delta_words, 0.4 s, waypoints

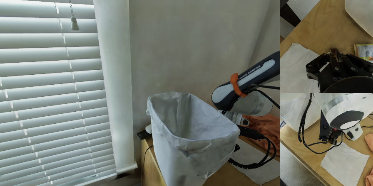R 350 486 392, -22 92 -32, -83 0 56, 13. Camera 506, 0 39 92, 100 1 0

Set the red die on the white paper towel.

R right 3 up 19 tipaway 0 close 13
